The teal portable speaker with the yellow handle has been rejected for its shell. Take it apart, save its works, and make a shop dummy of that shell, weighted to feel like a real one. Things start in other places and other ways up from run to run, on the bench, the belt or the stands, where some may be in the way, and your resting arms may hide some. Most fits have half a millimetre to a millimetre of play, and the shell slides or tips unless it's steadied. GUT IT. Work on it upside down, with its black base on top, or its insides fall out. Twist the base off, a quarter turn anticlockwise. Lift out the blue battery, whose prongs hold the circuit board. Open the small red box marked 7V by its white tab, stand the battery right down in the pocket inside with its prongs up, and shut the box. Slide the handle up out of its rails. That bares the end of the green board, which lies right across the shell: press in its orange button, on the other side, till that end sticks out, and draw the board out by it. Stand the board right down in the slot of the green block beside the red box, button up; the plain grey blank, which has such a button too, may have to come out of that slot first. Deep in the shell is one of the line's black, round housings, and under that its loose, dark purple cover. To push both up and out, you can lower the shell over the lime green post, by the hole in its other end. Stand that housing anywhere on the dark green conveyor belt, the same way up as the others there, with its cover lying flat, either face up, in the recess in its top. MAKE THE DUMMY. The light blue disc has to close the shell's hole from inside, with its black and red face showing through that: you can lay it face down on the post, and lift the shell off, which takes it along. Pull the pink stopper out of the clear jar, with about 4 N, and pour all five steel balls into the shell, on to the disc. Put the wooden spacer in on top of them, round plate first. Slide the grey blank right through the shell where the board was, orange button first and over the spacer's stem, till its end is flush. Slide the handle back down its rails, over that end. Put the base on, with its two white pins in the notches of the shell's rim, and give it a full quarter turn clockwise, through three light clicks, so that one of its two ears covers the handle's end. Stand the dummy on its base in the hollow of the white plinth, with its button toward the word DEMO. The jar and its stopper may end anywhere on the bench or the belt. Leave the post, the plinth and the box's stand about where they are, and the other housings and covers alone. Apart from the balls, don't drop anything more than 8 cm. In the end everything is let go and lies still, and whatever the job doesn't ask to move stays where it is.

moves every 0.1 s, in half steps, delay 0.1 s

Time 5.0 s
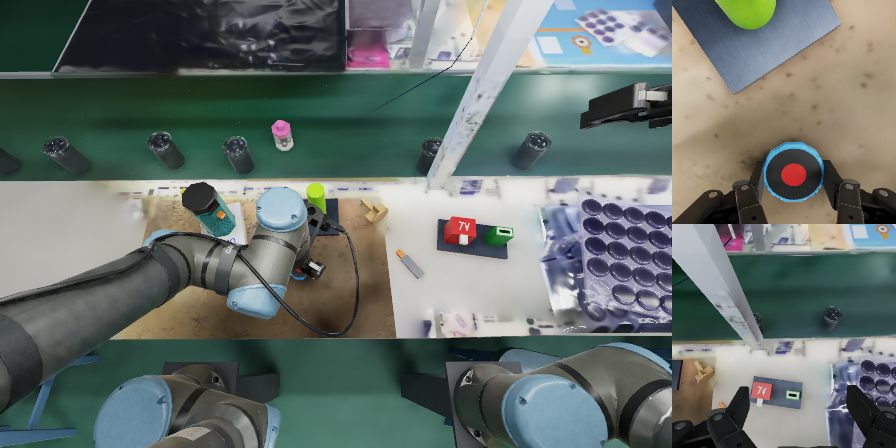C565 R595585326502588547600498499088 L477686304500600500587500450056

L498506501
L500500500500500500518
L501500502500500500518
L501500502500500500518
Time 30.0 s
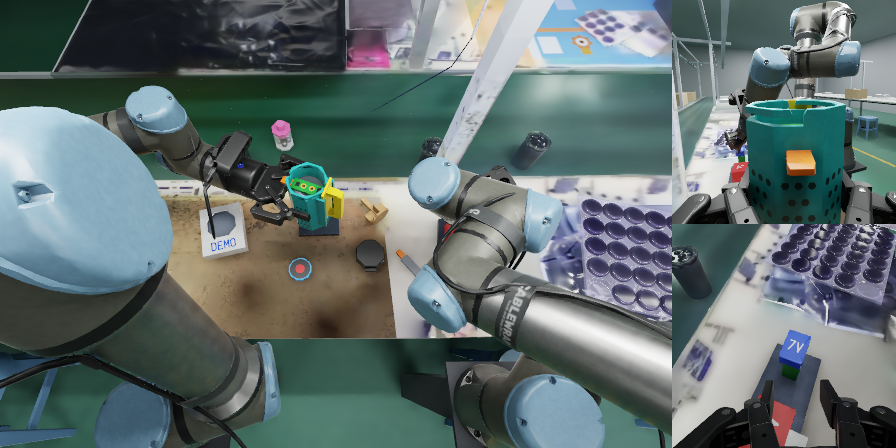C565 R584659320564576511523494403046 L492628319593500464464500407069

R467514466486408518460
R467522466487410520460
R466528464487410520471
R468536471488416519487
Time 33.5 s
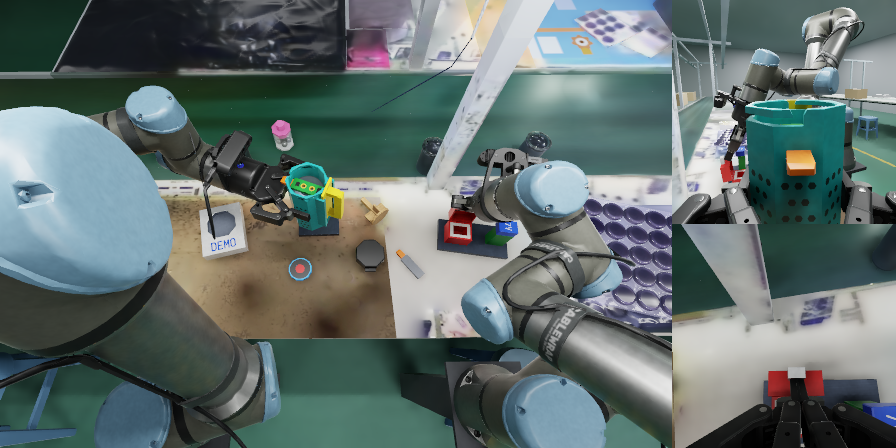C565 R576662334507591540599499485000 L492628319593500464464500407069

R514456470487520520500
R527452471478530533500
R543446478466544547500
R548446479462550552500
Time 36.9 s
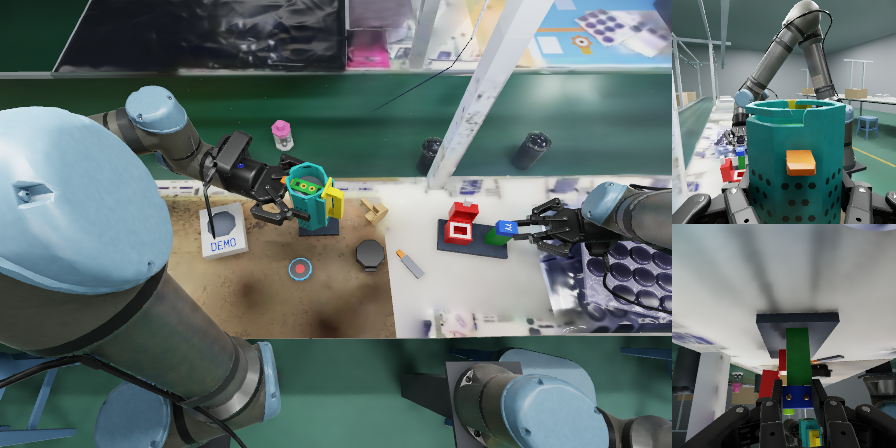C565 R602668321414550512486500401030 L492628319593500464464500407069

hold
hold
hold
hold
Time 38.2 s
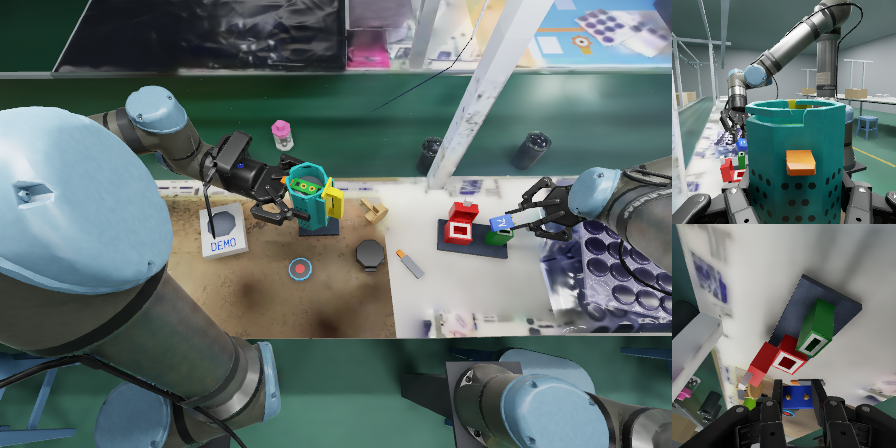C565 R594657322440580506528528408030 L492628319593500464464500407069

R458490505545446439490
R457494506545444439490
R457498506545446439490
R457502506545446439490
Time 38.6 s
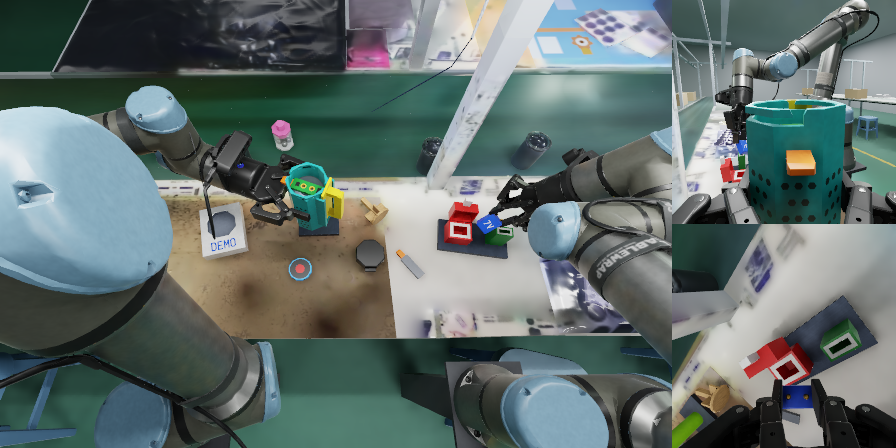C565 R586655324471594516568532434030 L492628319593500464464500407069

R457506506546446438490
R459512506543448440490
R462518507540450442490
R470528505530462458490
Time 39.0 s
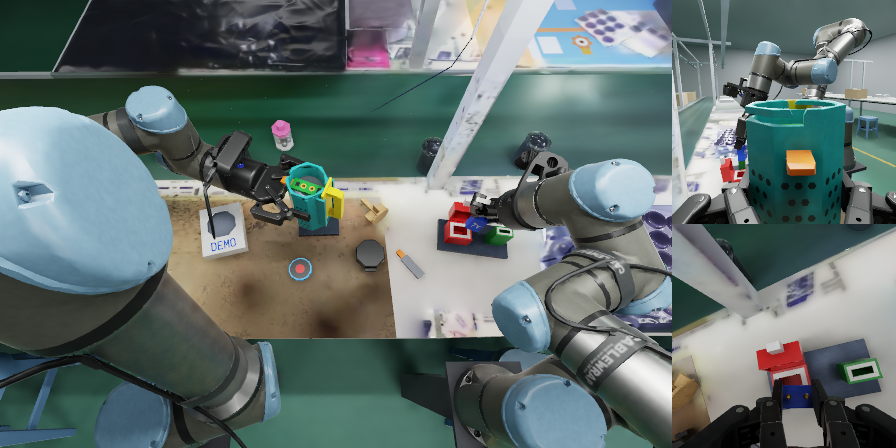C565 R578656325499592539594514469030 L492628319593500464464500407069

R478536502522472470490
R491536501510488486490
R497532499503496493490
R502520499
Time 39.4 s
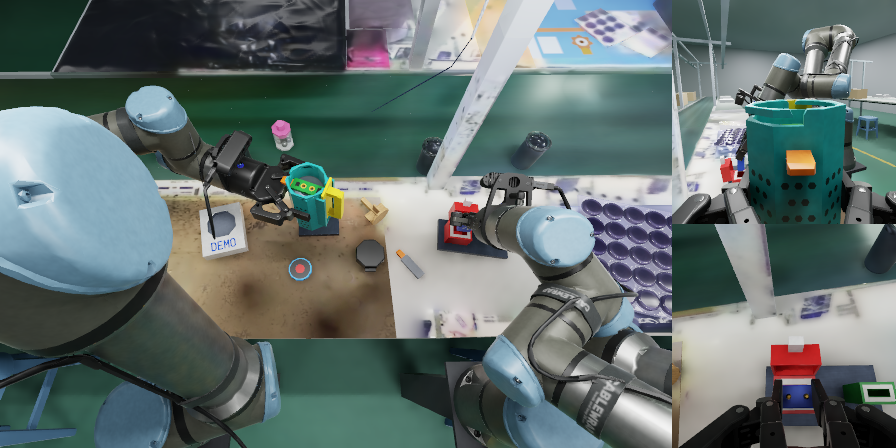C565 R575661326508586551599500485030 L492628319593500464464500407069

R501510497
hold
hold
hold
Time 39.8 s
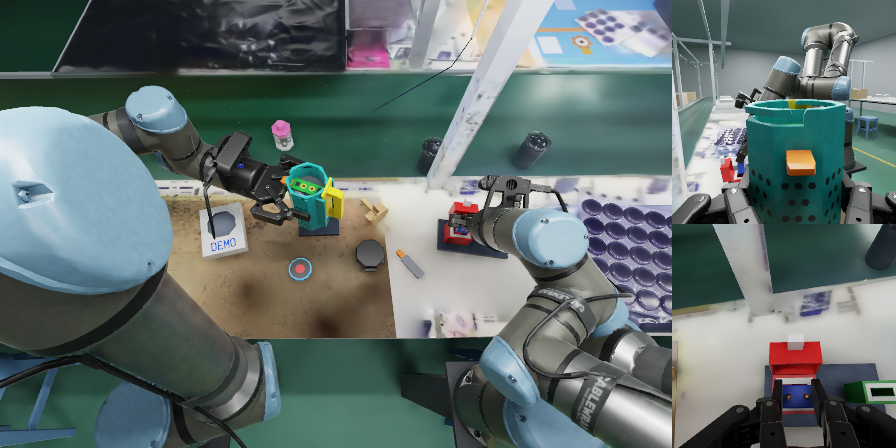C565 R575663326508586550599500484030 L492628319593500464464500407069

hold
R501514502
R501526506
R503536505
R503538501
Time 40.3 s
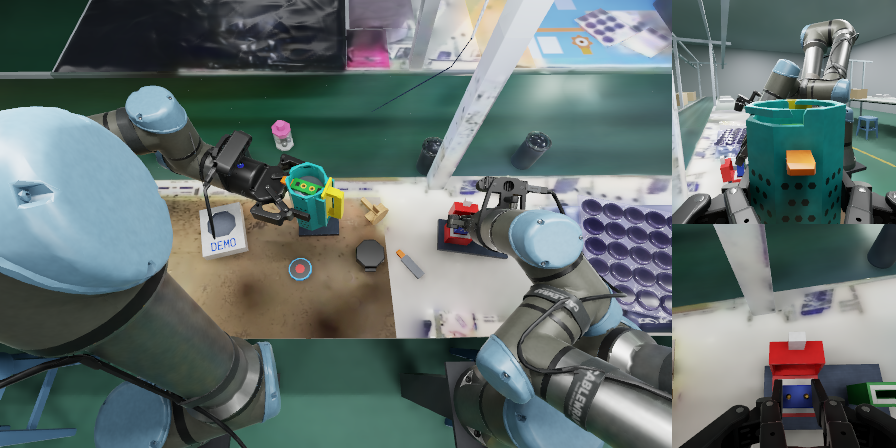C565 R575666327508586551599500485030 L492628319593500464464500407069

R501540497
R499544498
R500526500
R502510499
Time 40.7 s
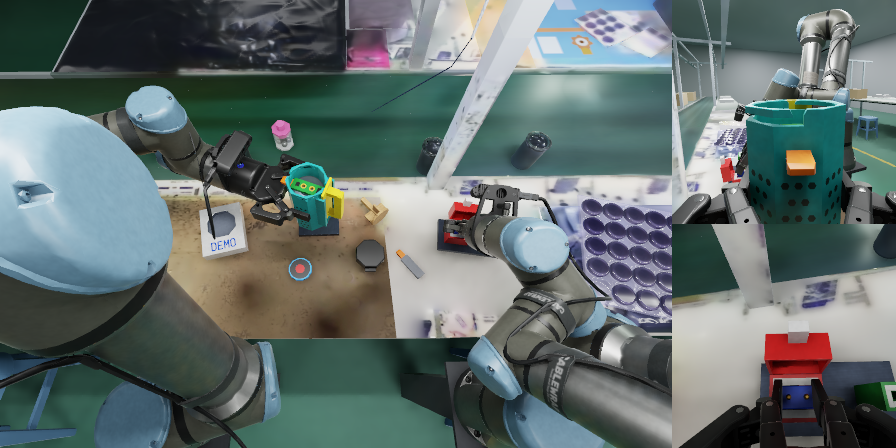C565 R575672327508586550599500485030 L492628319593500464464500407069

R502500499500498500514
R502500499500498500513
R500500500500500500513
R502502499500500500508
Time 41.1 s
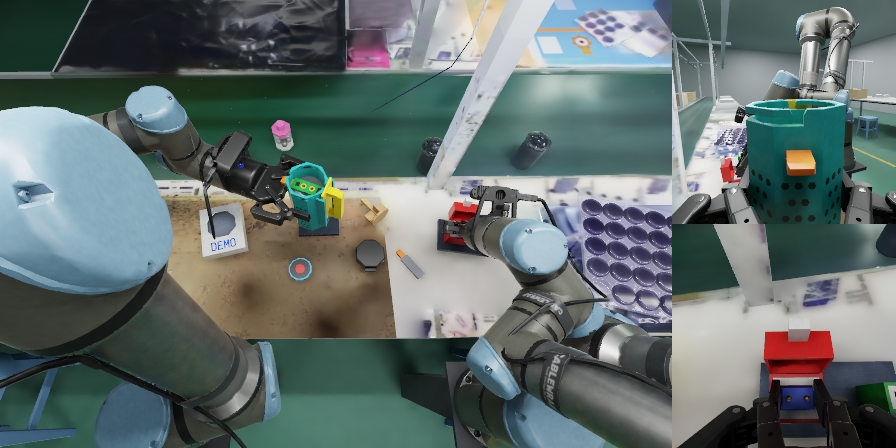C565 R575673327508586550599500486038 L492628319593500464464500407069

R500500500
hold
hold
hold
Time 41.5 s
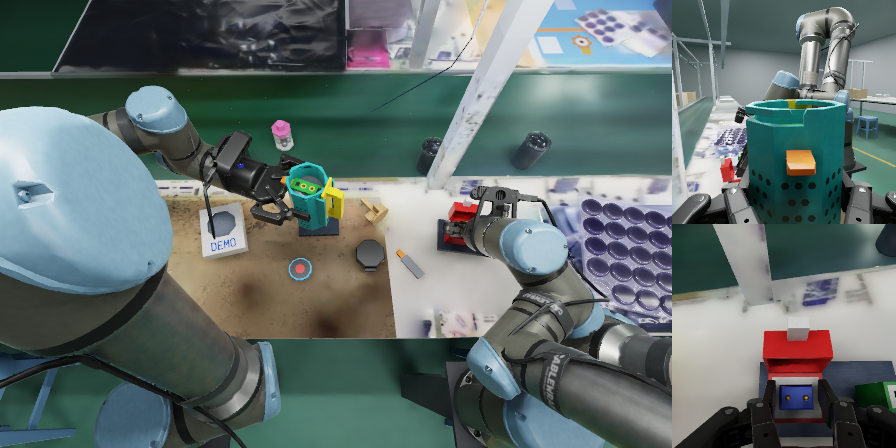C565 R575673326508586550599499486042 L492628319593500464464500407069

hold
R498470497
R497440492
R501408509
R503400528
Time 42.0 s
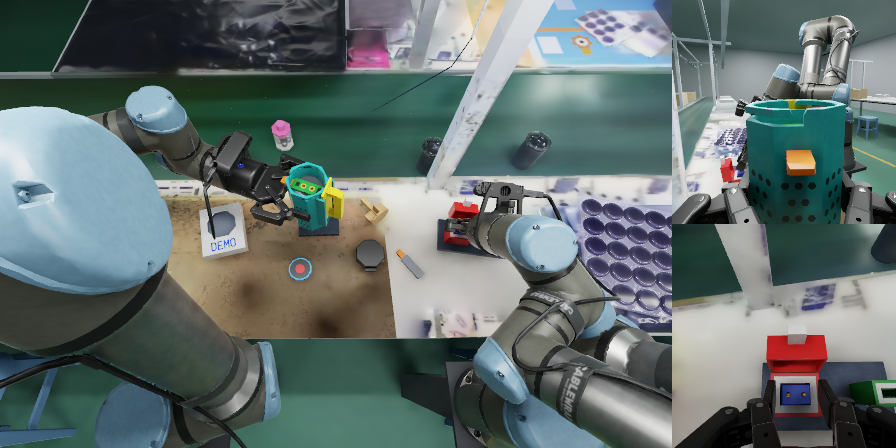C565 R575666326508586550599499486042 L492628319593500464464500407069

R510420557
R512446573
R513490574499500498460
R511510566499500498460
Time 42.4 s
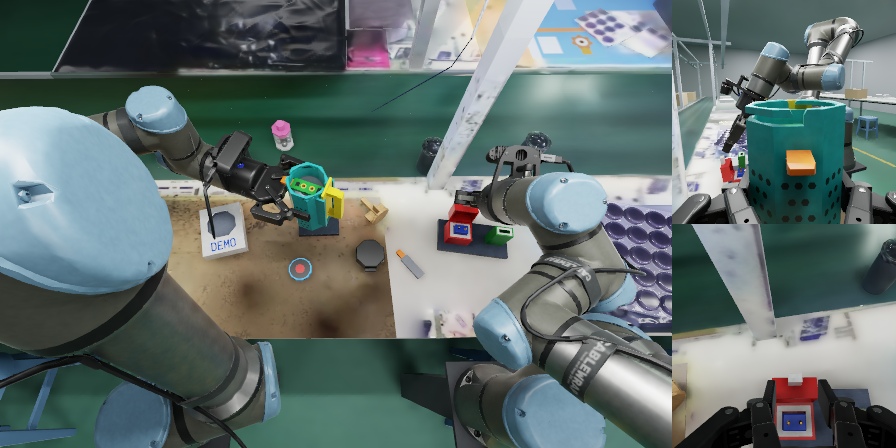C565 R576653336508586551599500486042 L492628319593500464464500407069

R507540538499500498460
R504550518500502500475
R501538502500500500491
R503518501
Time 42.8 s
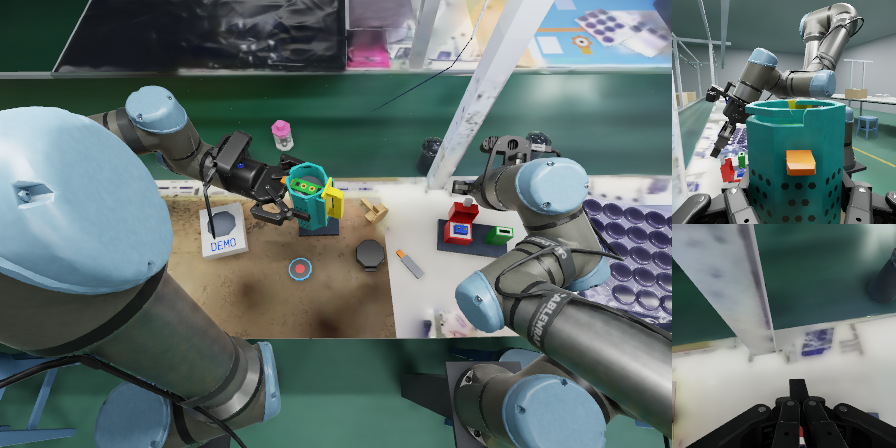C565 R577659343508586550599499485002 L492628319593500464464500407069

hold
hold
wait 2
R497494476497500499500
R493484455494502501500
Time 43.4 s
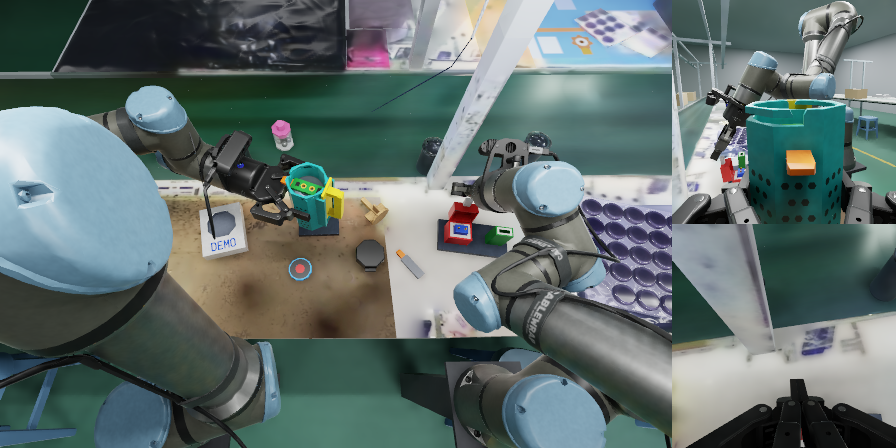C565 R577660343508586550599499486000 L492628319593500464464500407069

R489484436494502501500
R491492435494500501500
R489506434494500501500
R491514435494500501500
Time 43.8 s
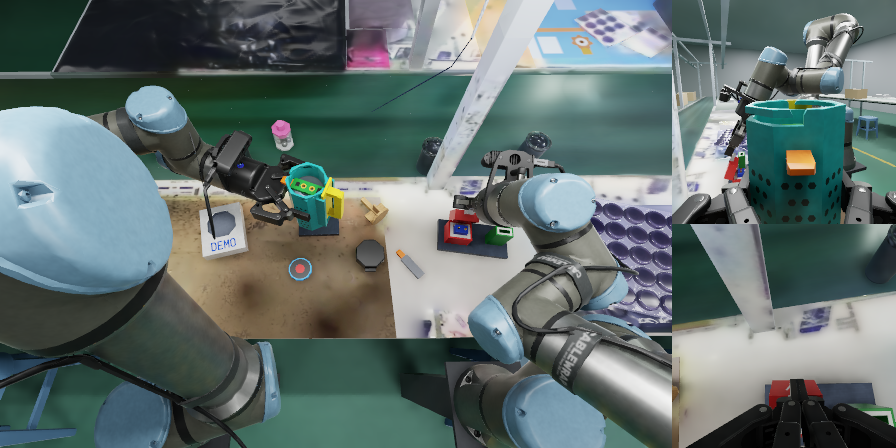C565 R576658332508588547599499485000 L492628319593500464464500407069

R489530441494500501500
R492538446493500500500
R494544459493500500500
R495546465494500501500
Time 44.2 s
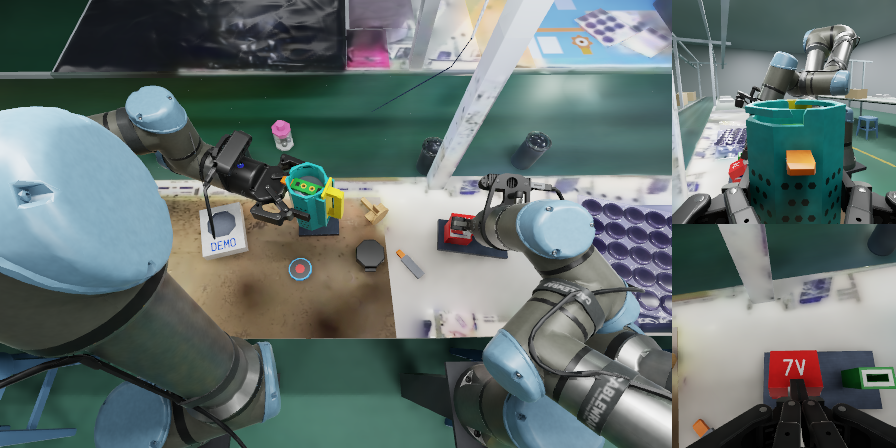C565 R574664321508590543599499485000 L492628319593500464464500407069

R497530483
R497514492
hold
hold
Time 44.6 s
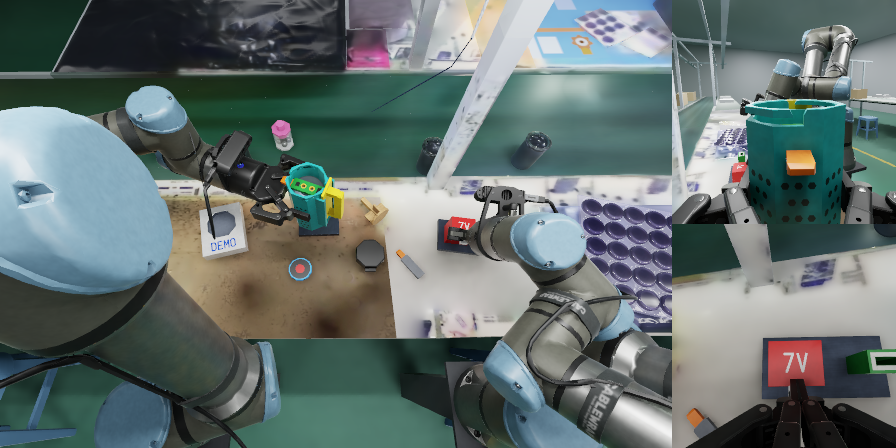C565 R574668318507591541599500485000 L492628319593500464464500407069

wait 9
R495482491500498500500
R492462486500496500500
R459434488507480503500
R434424492511464507500
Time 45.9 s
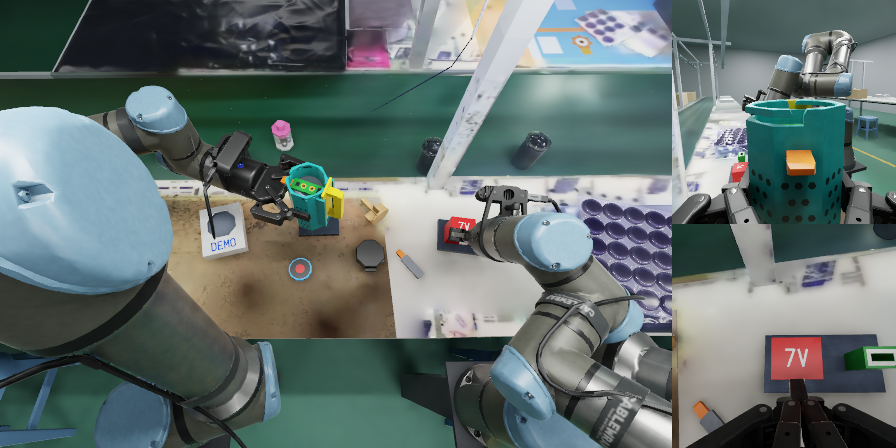C565 R572664317506591542599500487000 L492628319593500464464500407069

R400414494516444511500
R387412497519438512500
R376410497522432512500
R374412498522432512500
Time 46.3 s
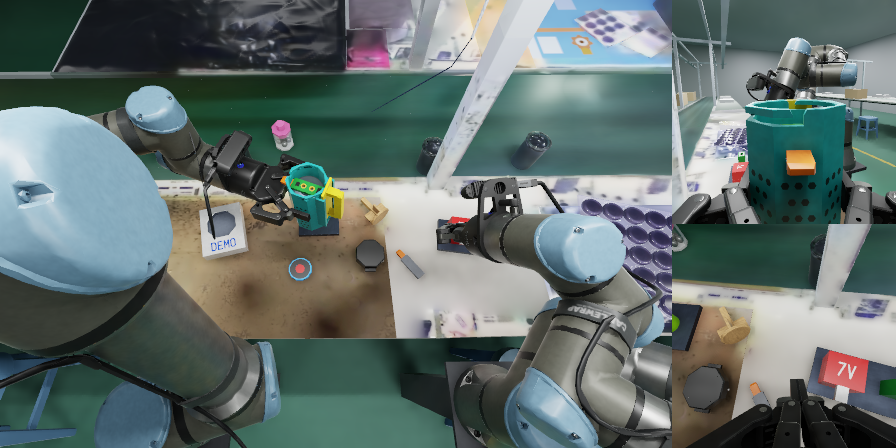C565 R555649316485586549598505521000 L492628319593500464464500407069

R373412496520430513534
R373414496522430512534
R375414495522430512533
R376414497522430512520
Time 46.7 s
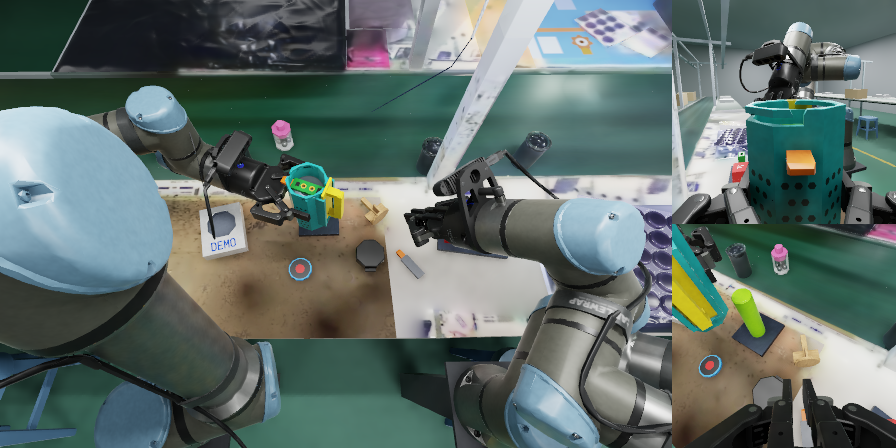C565 R532633315456577547578507562020 L492628319593500464464500407069

R383418497519434512507
R389424496519438512500
R415442496515454509500
R435456498511466507500
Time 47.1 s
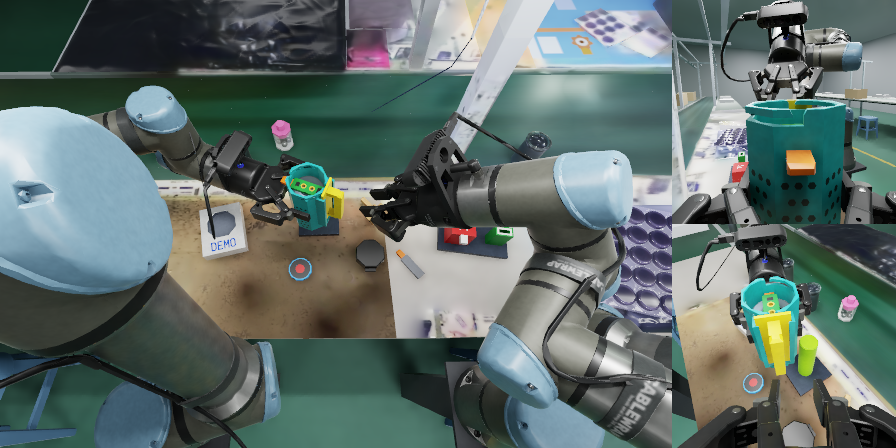C565 R511619314434567533546502589034 L492628319593500464464500407069

R469478500505484504500
R487488501503492501500
hold
hold
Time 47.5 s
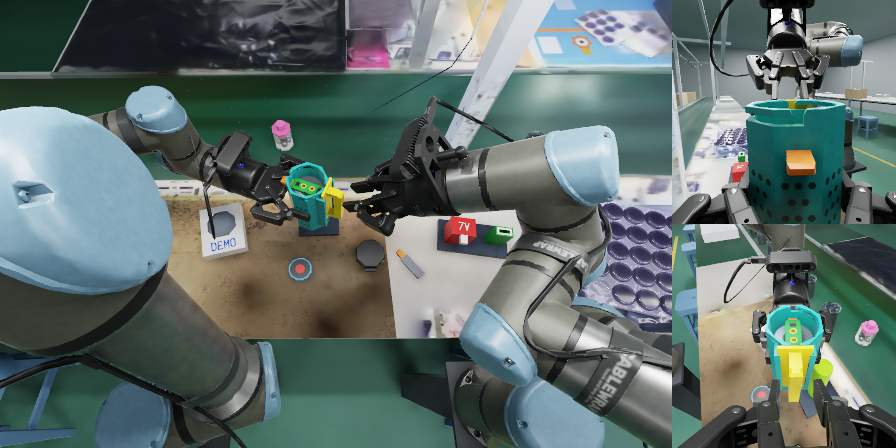C565 R505615314429565527536500593034 L492628319593500464464500407069

hold
hold
R484512505499502503500
R471526511500502504500
R463536513
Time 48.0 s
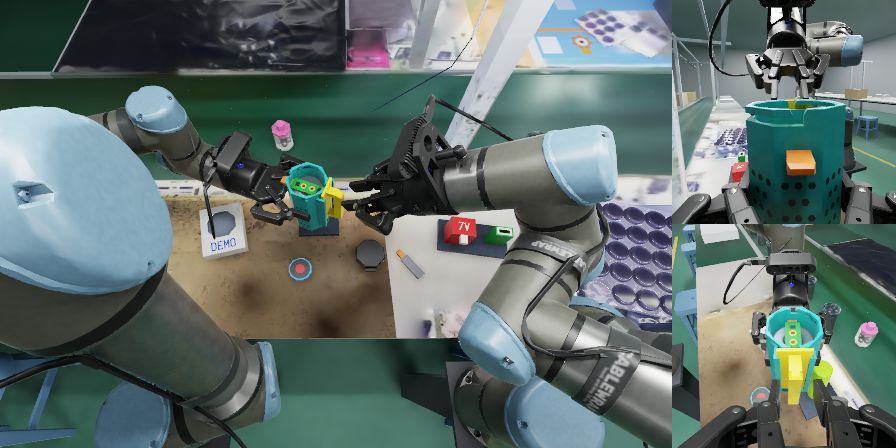C565 R503615315428564528536500593034 L492628319593500464464500407069

R468532513
R481520507
R494510501
R502502499500500500466
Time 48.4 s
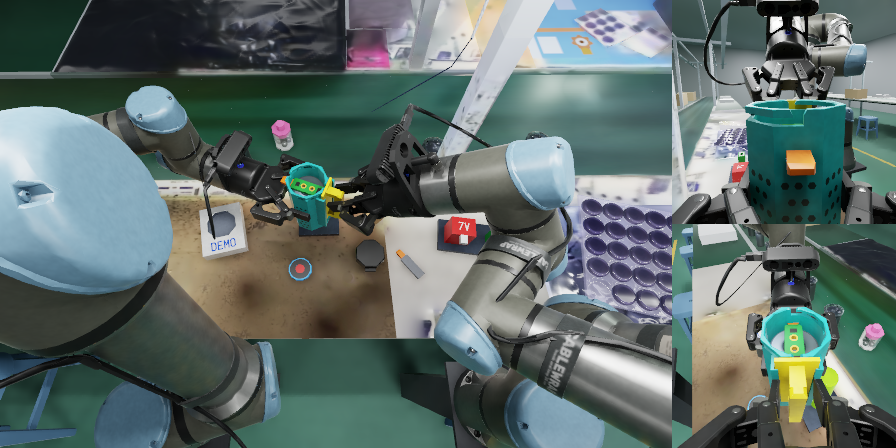C565 R498620317428563528537500593034 L492628319593500464464500407069

R502502499500500500466
R502502499500500500467
R502504499500500500483
R502504499500500500485
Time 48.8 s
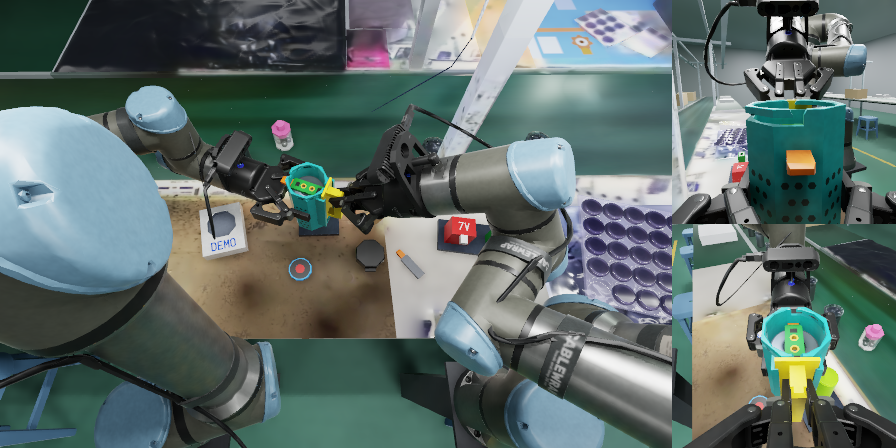C565 R498620317428563528537500593015 L492628319593500464464500407069

R500502500500500500485
R500502500500500500485
hold
R500478500
R502454499
